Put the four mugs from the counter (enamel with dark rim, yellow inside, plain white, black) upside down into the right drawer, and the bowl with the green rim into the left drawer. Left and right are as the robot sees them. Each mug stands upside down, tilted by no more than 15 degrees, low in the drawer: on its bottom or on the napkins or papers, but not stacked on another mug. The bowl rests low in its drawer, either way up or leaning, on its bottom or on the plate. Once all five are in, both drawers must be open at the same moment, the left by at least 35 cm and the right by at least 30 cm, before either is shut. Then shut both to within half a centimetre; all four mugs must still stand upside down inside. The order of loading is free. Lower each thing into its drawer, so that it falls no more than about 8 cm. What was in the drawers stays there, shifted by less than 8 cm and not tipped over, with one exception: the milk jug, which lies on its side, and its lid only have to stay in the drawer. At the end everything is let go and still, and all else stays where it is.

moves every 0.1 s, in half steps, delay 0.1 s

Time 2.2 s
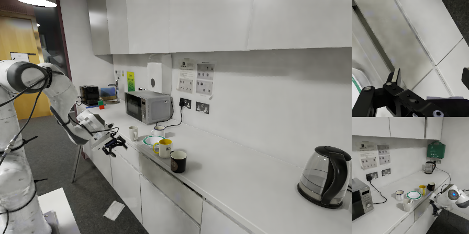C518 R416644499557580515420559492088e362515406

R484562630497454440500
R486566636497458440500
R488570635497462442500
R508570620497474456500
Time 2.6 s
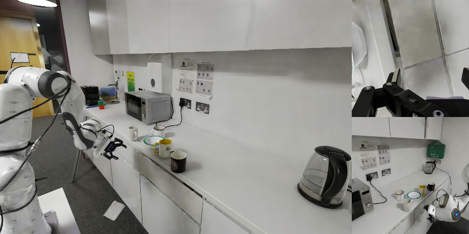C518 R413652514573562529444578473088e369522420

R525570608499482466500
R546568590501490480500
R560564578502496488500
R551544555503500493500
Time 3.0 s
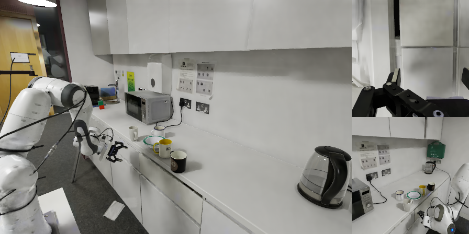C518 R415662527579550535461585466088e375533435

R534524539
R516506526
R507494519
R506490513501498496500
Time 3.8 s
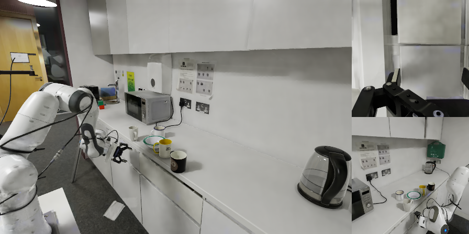C518 R420666533579549536462586467088e378539440

hold
hold
hold
hold
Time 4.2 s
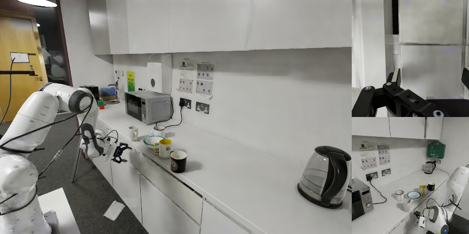C518 R420666533580548536462587467088e378539440

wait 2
R514506510
R526512522
R535518529
R538526535500498500500
R533528533
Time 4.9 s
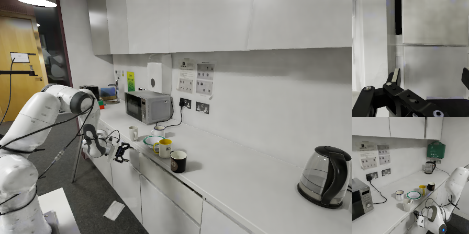C518 R424667536581547536464587467088e379541441

R529530530
R522528527
R518524524
R511518519499498506500
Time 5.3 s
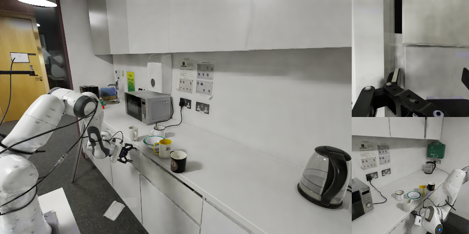C518 R428670539581546536465588467088e381546444

R506512511499498506500
R499516506499498506500
R494524501499498506500
R487524494499498508500
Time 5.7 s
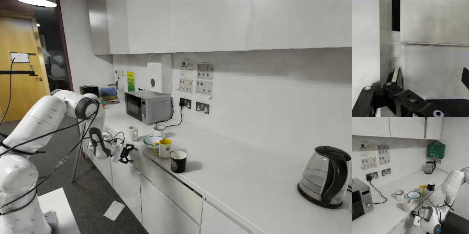C518 R430671541581546536465588467088e382548445

R482522487499498508500
R468518477496500513500
R456518466492500515500
R438516449485500523500
R421514433478502530500
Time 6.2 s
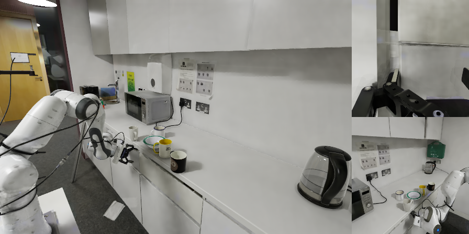C518 R429672540581546536465587466088e382547445

R400512414469504537500
R388508402464506544500
R374504392459506547500
R367500385457504549500
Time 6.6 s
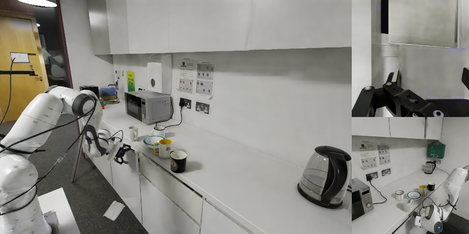C518 R421672533576560526454578457088e380542441

R360496376459504549500
R355494371459502549500
R350492365461502548500
R348492364463500546500
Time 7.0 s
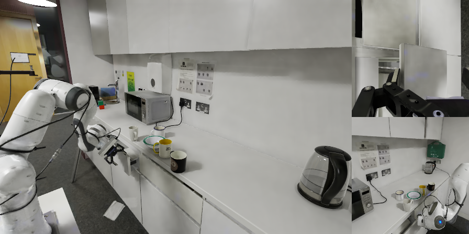C518 R406670520564576510440557445088e377534434

R349492363467500546500
R350492365468500543500
R352492367472500541500
R356492366476500538500
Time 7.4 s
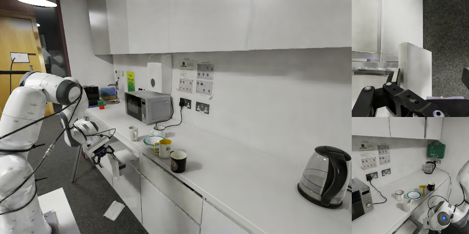C518 R388668505549587494431535437088e373526427

R361494372477500536500
R365494375481500533500
R377496385484500529500
R389496394488500526500
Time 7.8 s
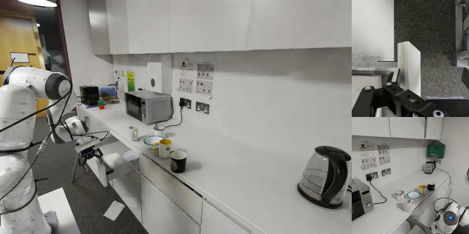C518 R371666489536592483427516434088e366521420

R403498406491502522500
R412500416493502519500
R426502428496502515500
R438502437498502512500
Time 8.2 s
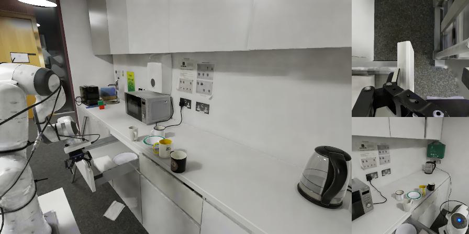C518 R357665478529593476426506433088e360517414

R447504445500502512500
R452504451500502510500
R466504463502504510500
R475504471501504508500
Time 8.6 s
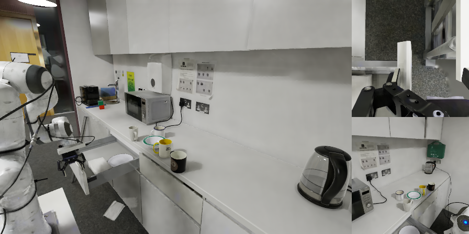C518 R351664472526593474427502432088e355515410

R487468480503504506500
R494430485503504504500
R525416502505504495500
R564414519509502482500
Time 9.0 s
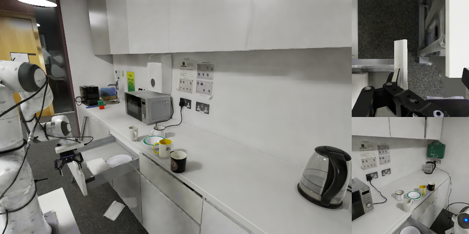C518 R348661470521594473426498433088e351514406

R610438542512502472500
R638466558513504468500
R663488572515506465500
R666506580517510467500
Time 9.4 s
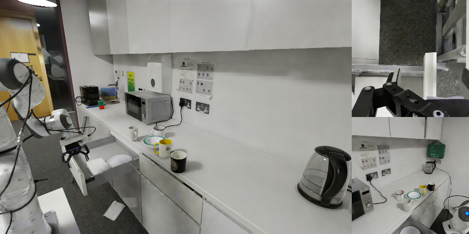C518 R362651477536591480428513431088e346513400

R661520585523510468500
R653528590530508469500
R645534589538506468500
R637536588543502467500
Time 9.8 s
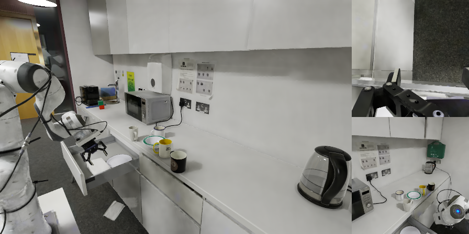C518 R389651488554583490433535434088e358515408

R624538582548500470500
R611538578550498472500
R605538575553496474500
R600538574552494472500
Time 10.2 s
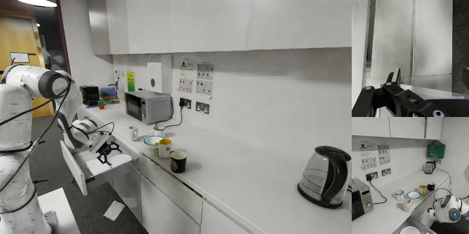C518 R411655500570571509445561444088e371520416

R601540576551494474500
R599542576549492474500
R587548576540492482500
R574552572533492489500
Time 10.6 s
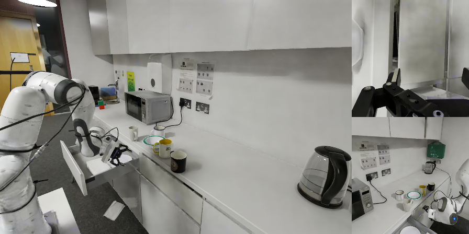C518 R427659510579554529459581458088e381527423

R544540552522496497500
R521526533512500500500
R503512518508502501500
R496500511506502501500
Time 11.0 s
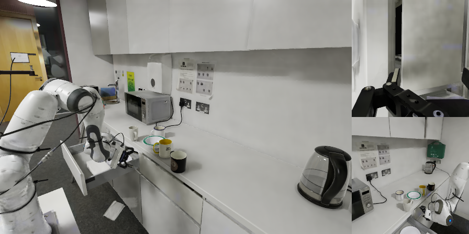C518 R435665516580549536463586464088e388534428

R495496505
R496498501
hold
hold
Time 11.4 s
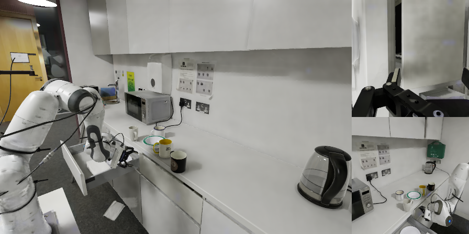C518 R434665518580548536463586466088e388535429

hold
hold
hold
hold
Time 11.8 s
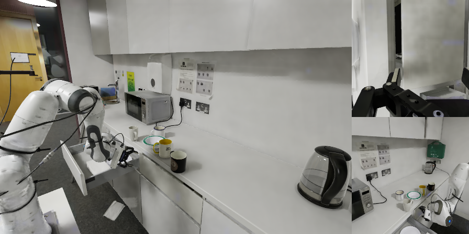C518 R434665518580548536463587467088e388535429

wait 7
R514506510
R526514522
R535522531
R539530541
R537538543
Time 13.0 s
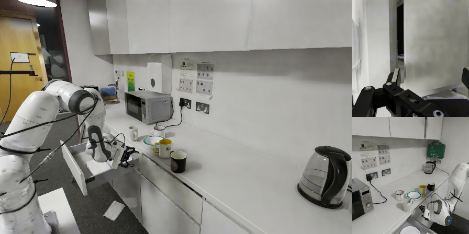C518 R437665518580547536464587467088e389536430

R533540542
R528538538
R524534537
R517526530
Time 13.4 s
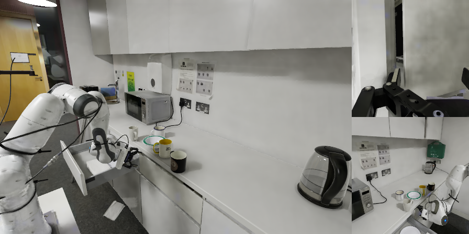C518 R442668522581546536464588469088e392540432

R510520523496496503500
R502524516494496503500
R500532510494496503500
R490532503495498505500
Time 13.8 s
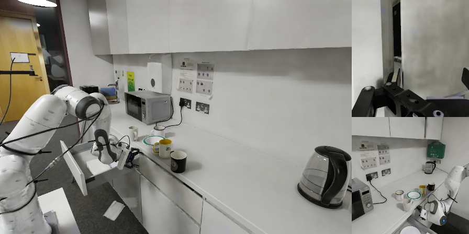C518 R443670523581546536464588468088e393542433

R486528498495498505500
R474526488491498509500
R462526477488498514500
R443524460481500521500
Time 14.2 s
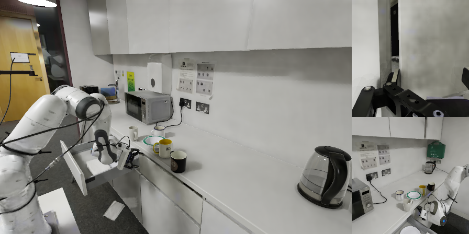C518 R443671523581546537464588468088e393542433

R425522445474500526500
R406520427465502536500
R392516413460504541500
R378512401454506545500
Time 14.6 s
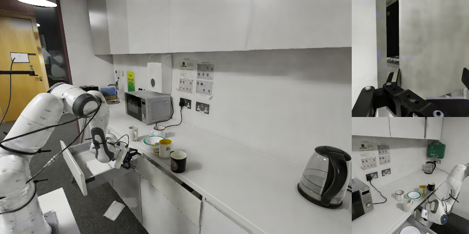C518 R438670519578555531458582461088e391538431

R370510394450506546500
R361506388450506544500
R356504382450506544500
R352502379452506544500
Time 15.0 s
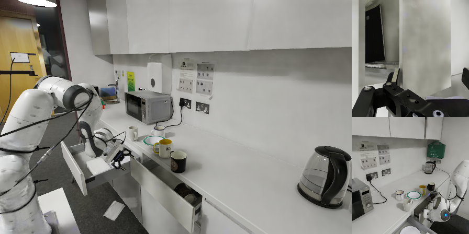C518 R424669506569571512443564448088e384530426

R352500377452504544500
R352500377458502543500
R354500377462500540500
R354502379466500540500
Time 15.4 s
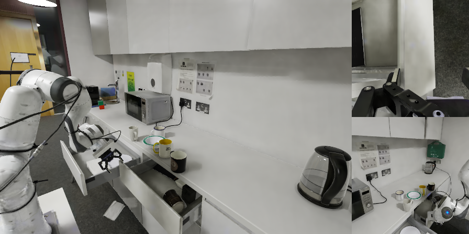C518 R407667491557582493432542440088e376523419

R356502380470498539500
R361502384474498538500
R366504389477498536500
R375504400481498533500
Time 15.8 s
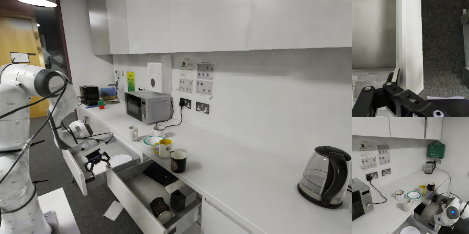C518 R389665475545587479427522435088e366517412

R385506408486498530500
R399508420490498528500
R410510429493496523500
R422510439495496521500
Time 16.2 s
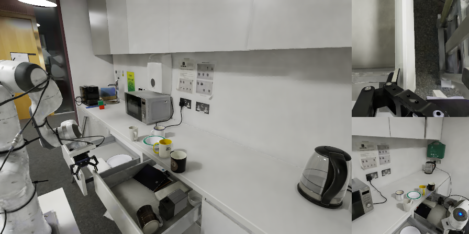C518 R375663463537588471425510434088e355514406

R429512446497498519500
R436512455496498517500
R443512460498498514500
R455512472498498514500
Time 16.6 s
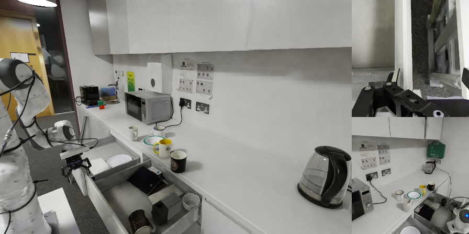C518 R367663456533589469425505434088e346513400

R467514481500498512500
R476474490500498512500
R479434493500498512500
R483396496502498510500
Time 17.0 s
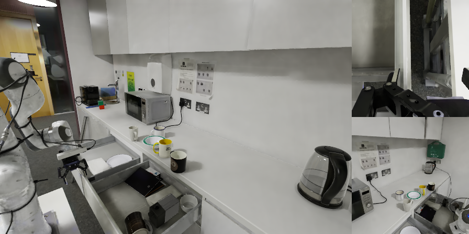C518 R364662452530589467425501434088e342512396

R489366508505496503500
R492392515508494501500
R491426520510492502500
R487462518507494505500
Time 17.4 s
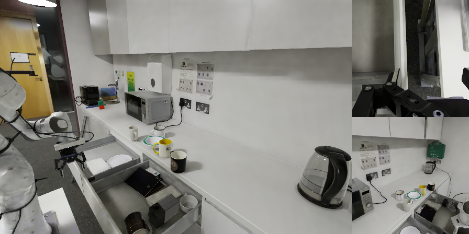C518 R364648451530589466424501435088e331513382

R486486514505496507500
R486496512503496510500
R484498513502496510500
R488498514503498508500
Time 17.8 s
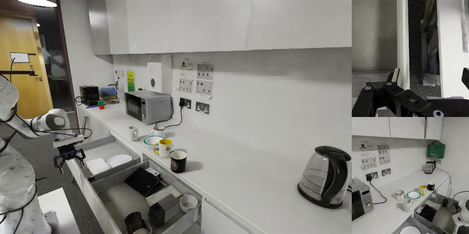C518 R364645451531589467425502434088e328514377

R492496513503498506500
R494496513
R498496512
R499498508
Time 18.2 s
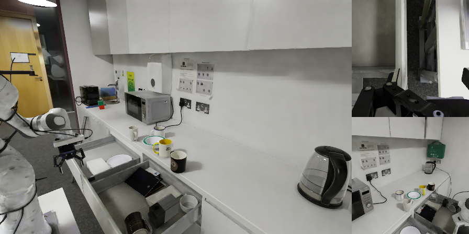C518 R362645452528590468425500433088e328514377

R499500504
hold
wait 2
R538492535509504491495
R575482569517510481495
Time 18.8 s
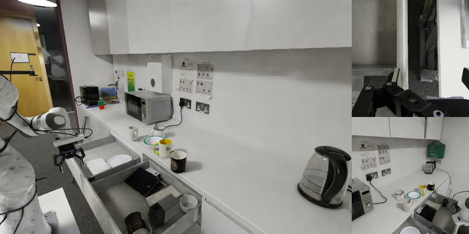C518 R362644453528591469426500433087e328514377

R612470596526514474492
R628468610528518469500
R629470614528518469491
R625474618528518469500
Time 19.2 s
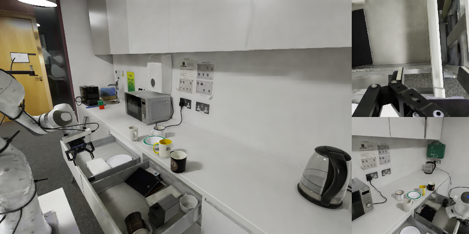C518 R377639466537591480423518439078e329514381

R624476621530518473492
R622476623533518475500
R622476625533518477491
R620476625535518476500
